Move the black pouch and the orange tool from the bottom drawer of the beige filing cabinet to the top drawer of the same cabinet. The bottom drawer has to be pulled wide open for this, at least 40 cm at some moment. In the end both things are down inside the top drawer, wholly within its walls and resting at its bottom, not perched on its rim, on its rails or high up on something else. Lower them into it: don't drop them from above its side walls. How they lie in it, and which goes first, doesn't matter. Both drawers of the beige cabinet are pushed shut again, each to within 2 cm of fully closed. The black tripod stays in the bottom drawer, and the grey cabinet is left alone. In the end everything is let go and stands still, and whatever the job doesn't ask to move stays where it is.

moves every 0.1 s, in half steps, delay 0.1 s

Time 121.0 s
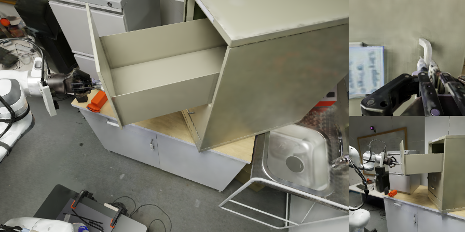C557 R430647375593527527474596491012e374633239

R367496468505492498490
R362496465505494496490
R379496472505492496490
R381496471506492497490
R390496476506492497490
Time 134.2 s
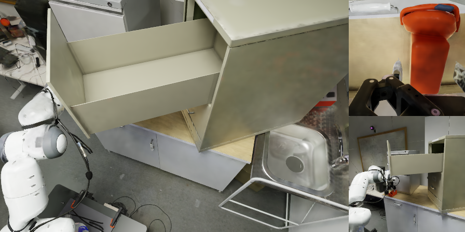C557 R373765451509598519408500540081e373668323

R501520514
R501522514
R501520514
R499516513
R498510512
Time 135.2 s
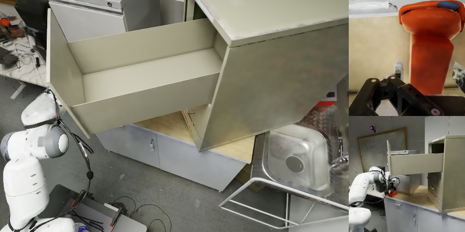C557 R373768453509598519408500540067e373670324

R501502503501502498460
R503502499499502497460
R504500497499502497460
R504500497499502497460
R504500497
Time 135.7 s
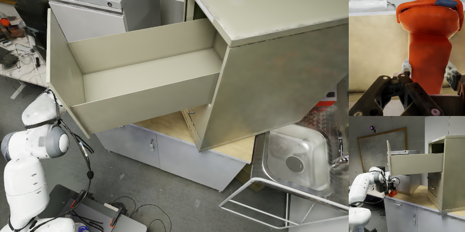C557 R372769453508598520408500540057e373671325

R504500497
R504500497
R504500497
R504500497
R504500497
R504500497
R504500497
R504500497
R504500497
R504500497
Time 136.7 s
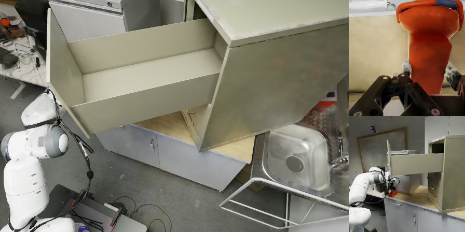C557 R372769453509598520409500541057e372671325

R504500497
R504500497
R504500497
R504500497
R504500497
R504500497
R504452497
R504404497
R499404502
R491412509505498503490
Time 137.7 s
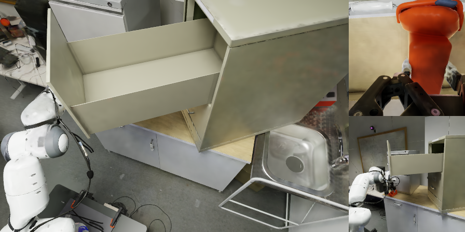C557 R375765452512598517409504542057e372671324

R484432507507498504490
R484452505506496506490
R484460505504496505490
R484462505504496505490
R485464503504496505490
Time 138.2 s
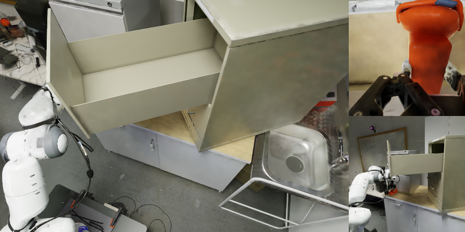C557 R375760453512598518409503542057e372669324

R486470501504496505490
R489482499
R493496496
R497508494
R499512493
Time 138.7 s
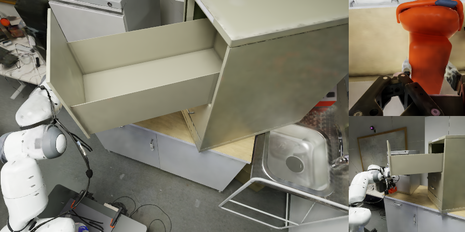C557 R373755453510597520409501540057e372668322

R500508496
hold
R501498503
R500496504
R500496504
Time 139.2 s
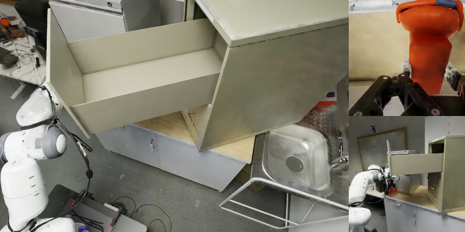C557 R373757452509598519409501541057e373667322

R499498506
R498500504
hold
hold
hold
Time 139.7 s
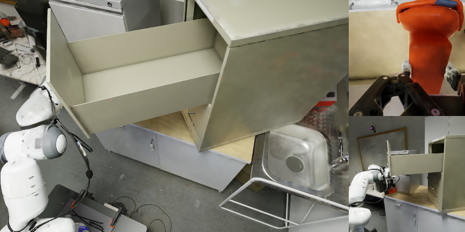C557 R373756453509598520409500540057e373666322

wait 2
R495454493500494496490
R488406484501488494490
R480364473501480489490
R478340458500476484490
R476334448498474478490
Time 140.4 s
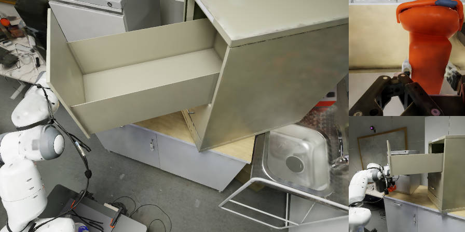C557 R370742452509597523406501533057e372662318

R477342442496472477490
R477352442497472476490
R481358444497472476490
R482360446498470474490
R483358447498470474490
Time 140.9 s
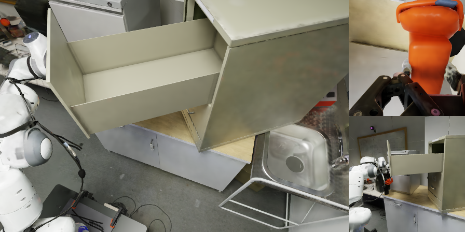C557 R363711443515595527402511514057e370651307

R484354450498472474490
R487352454500472475490
R490348456502472476490
R492348457504472477490
R496348457505474478490
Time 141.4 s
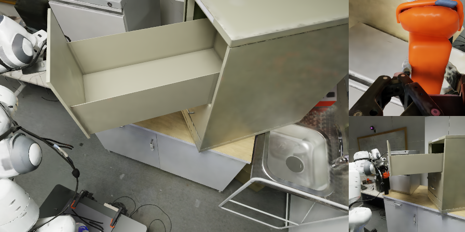C557 R358684433519593532403522494057e369644297

R499348456507474479490
R503348454509476480490
R504348452511476481490
R507348449512476482490
R510348448514476483490
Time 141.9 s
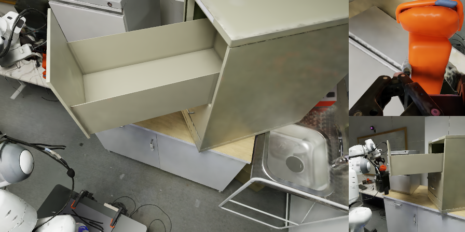C557 R356656422520589541407531479057e370639287

R513350448516476484490
R516350447518478485490
R519352444519478486490
R522354444521480487490
R525354443523480487490
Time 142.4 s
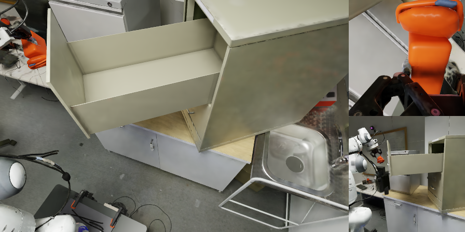C557 R357628409518582555414540468057e372634275

R526356444524480490490
R528356445525480491490
R529356447527480492490
R532356449529480493490
R537356454531480494490
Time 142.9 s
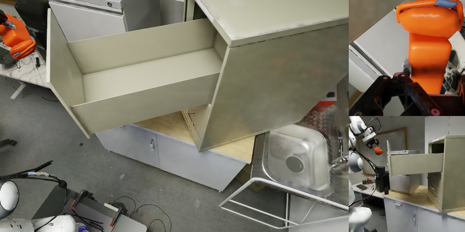C557 R361602394514572568421549463057e375632263

R546356457531480494490
R556356460532480495490
R573362463533480493490
R585366467532480492490
R591390480527484492490
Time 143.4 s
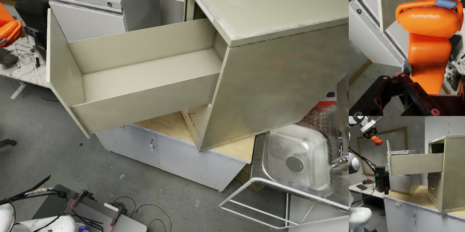C557 R371578379505559581428559462057e378631252

R590410490524488493490
R586424502522490494490
R562444516516492495490
R567456523514494496490
R575462525514494496490
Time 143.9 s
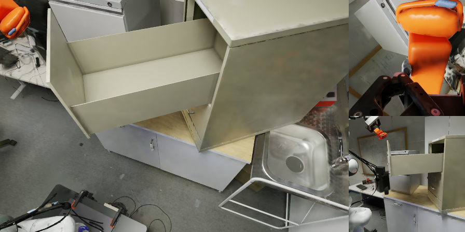C557 R385568371501551586433564462057e382632247

R588464526514494496490
R575466525514496496490
R576476528511498497490
R577484531509498496490
R584492535508496498490
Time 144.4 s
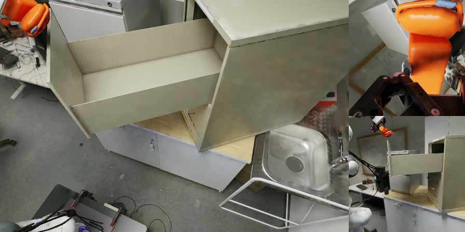C557 R400566370498549587436566462057e385632246

R569492536508498498490
R572498540506498497490
R571502541505498498490
R579506543505498498490
R563502544505498498490
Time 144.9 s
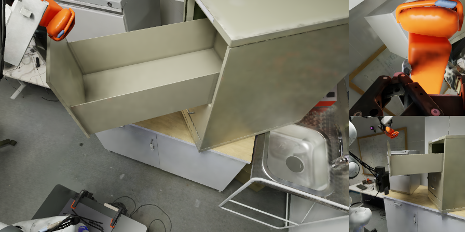C557 R416570370496549587437566460057e388632246

R563506544505500498490
R562510545506498501490
R568516547506498501490
R556510544506500501490
R556516544508500502490
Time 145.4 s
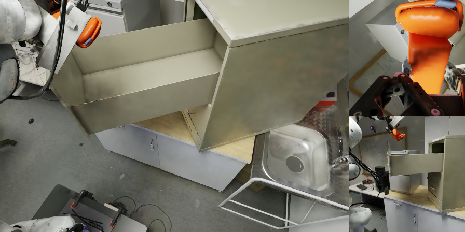C557 R430576371494549587436565459057e390633246

R551522544509500505490
R556532543508498507490
R543524538506498506490
R536534534509498509490
R525542534510500515490
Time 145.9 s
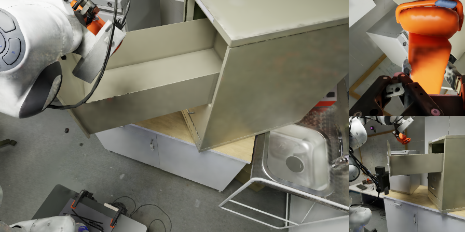C557 R442585373493549587434563459057e392633244

R520556534510500519490
R512544527509498516490
R501552523509500516490
R490556522510500519490
R481566522508502523490
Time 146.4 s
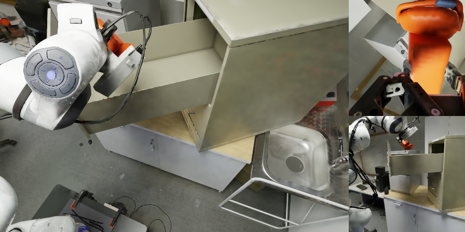C557 R446598375488546588427556461057e393635238

R479552518507502520490
R474554513500500516490
R472556510495498513490
R470564509491498511490
R476546510492500510490
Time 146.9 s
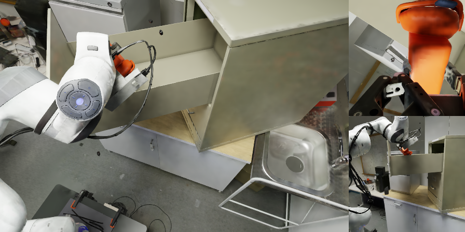C557 R443614375481547586423548457057e394637230

R477550505482496499490
R477552501471490491490
R478552495461484483490
R484544496458482477490
R496528500458480472490
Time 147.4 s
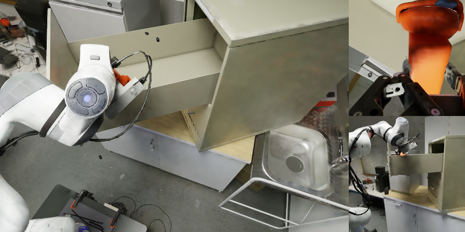C557 R437628371475562574430541442057e393637231

R503516506459478471490
R506508510459476471490
R507504513459474471490
R507502513459474471490
R507502513457472470490
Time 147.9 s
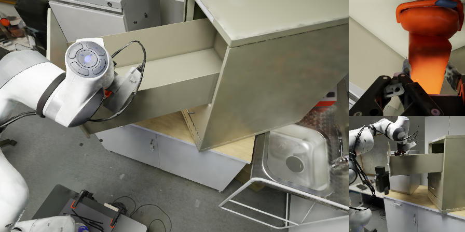C557 R435636366472581551448532421057e393634244

R505504512456472471490
R500506512456470471490
R496510516457470474490
R491518516457468474490
R495530518462472474490
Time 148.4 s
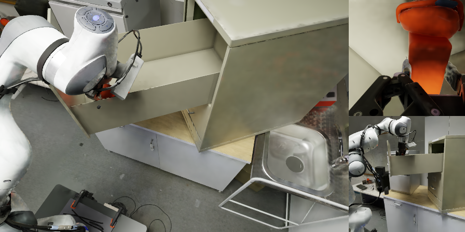C557 R434642362471593523471515406057e392634266

R499538518467478477490
R501536514474484481490
R504522509481490485490
R508514502487496486490
R510508499492500486490
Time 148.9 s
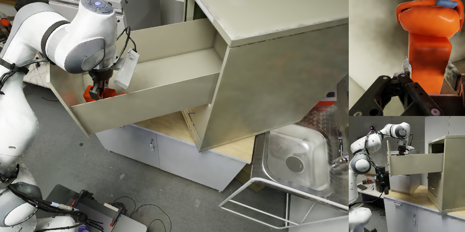C557 R433650364474596507484502401057e390636279

R507508499495502488490
R501510503496502491490
R496508507499502493490
R495508509499502493490
R492508510499502493490
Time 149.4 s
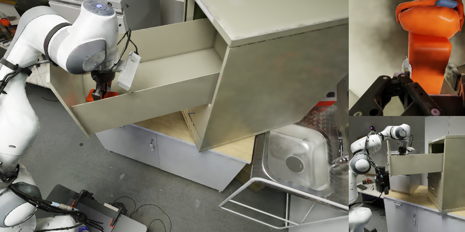C557 R434653363477597504484500401057e390636278

R492508510501502494490
R491502511501502494490
R491496511501504494490
R492492510499504493490
R494490511499504493490
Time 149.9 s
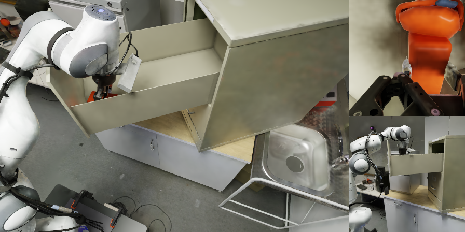C557 R434655362476597504485501401057e390635276

R493490512499504493490
R493490512499504493490
R494490511499506493490
R496490507500504496490
R500492504
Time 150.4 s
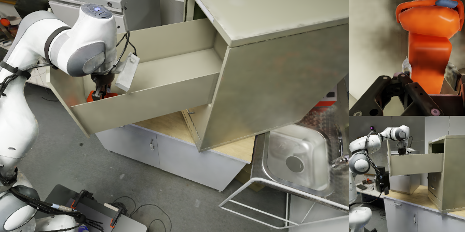C557 R433655364478598504484501401057e389635275

R504494502
R504496500
R504498500
R504500500
R504502500
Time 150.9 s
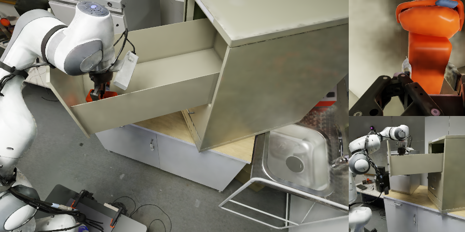C557 R433654364479598505483501401057e389635275

R503502499
R503502499
R503502499
R503502499
hold
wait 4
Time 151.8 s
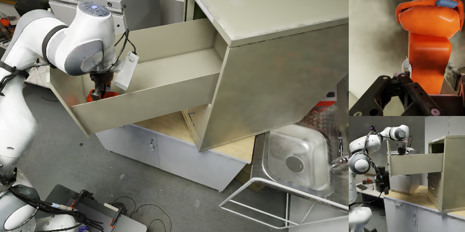C557 R434654364479598505483501401057e389635276

hold
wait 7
R499500502500500500523
R499500502500500500523
R499500502500500500523
R500504500498500499515
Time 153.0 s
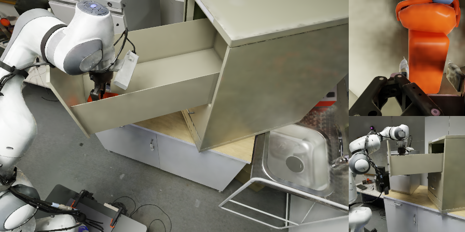C557 R433652364480598506484502401073e389635276

R501512498497502501506
R501516498
R501516498
R501514498
R501510498
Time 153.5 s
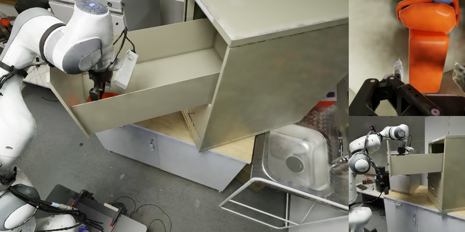C557 R433653364479598505484501401079e389635276

R501504498
hold
hold
R503456504509508500500
R504414509515514502500
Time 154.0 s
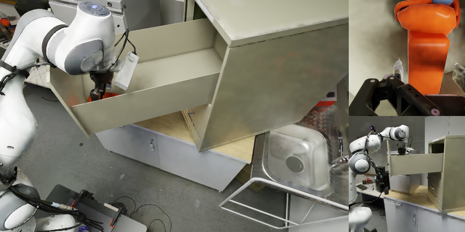C557 R434654364479598504482501402079e389635276

R505398516528522504500
R508404518532528504500
R505428523535532508500
R501442528539532512500
R492454527543532517500
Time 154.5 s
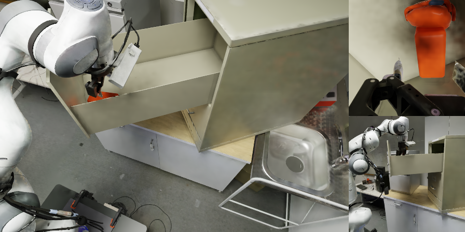C557 R438638367481594527464519409079e391634270

R487462520543530521500
R480468516544526524500
R478474515543524526500
R479476513542524528500
R482478515540524527500
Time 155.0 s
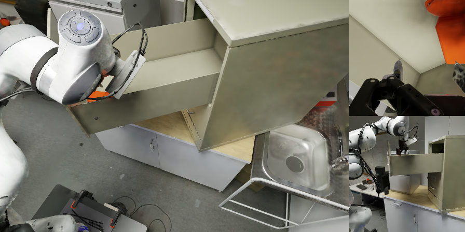C557 R440630372480580556443537427079e393633250

R488472514540524527500
R490466515543522526500
R493450517546520525500
R496436516547520526500
R503406515543516517500
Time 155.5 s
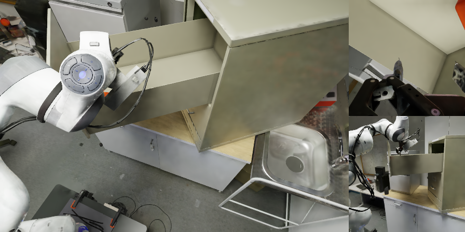C557 R442621376481558579427545449079e394635236

R508382514539514508500
R509360512527508492500
R509348512518502480500
R489340512507500472500
R468342517499498465500
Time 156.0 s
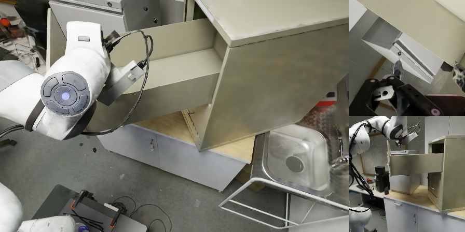C557 R444597375487542590426556463079e394636234

R437358515494500465500
R413372516492502468500
R405402514492504477500
R407426511493506484500
R415444506494506490500
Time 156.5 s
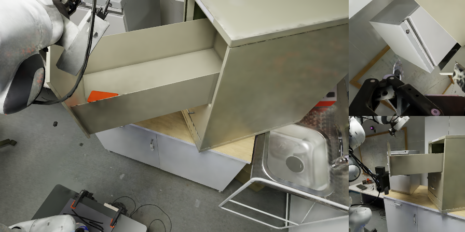C557 R429574375493544589436567462079e391633245

R439464503495506493500
R438472500496506495500
R433474497496506495500
R420474497496506498500
R436480497496504498500
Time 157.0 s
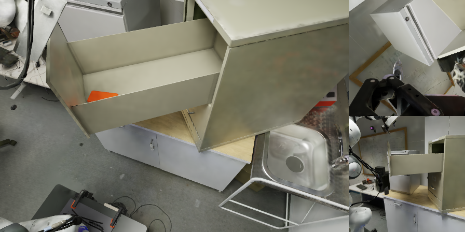C557 R414567375496544590437568464079e388632248

R434486496496506500500
R431490496494506499500
R420488497494506499500
R435490498496506500500
R439510507493508501500
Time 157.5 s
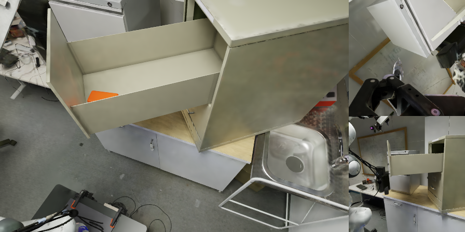C557 R399563374497544590436568464079e385632248

R442532518487508502500
R433548527485508503500
R437566536484508505500
R447580539482510504500
R454586541481510505500
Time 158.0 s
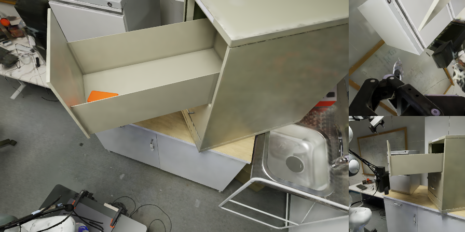C557 R386570378498550587433563462079e382632249

R471568532486508504500
R474568531486508504500
R474570534486508504500
R470578538486510504500
R475564532489508503500
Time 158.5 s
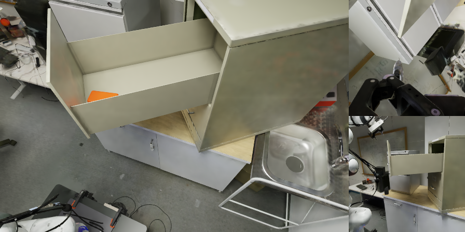C557 R379583384500558581429557459079e381632249

R475566537489508503500
R476570539489510503500
R474580543488510505500
R479564539490508501500
R481568539489508503500
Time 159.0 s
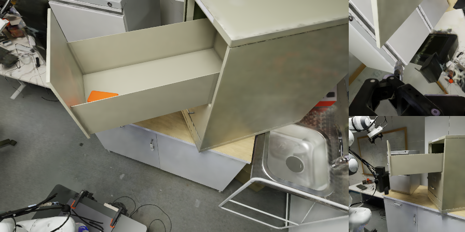C557 R374596390501565576425551458079e379632249

R480570541489510503500
R476578544488512505500
R481562539492510502500
R482566540492508502500
R481570542491510504500
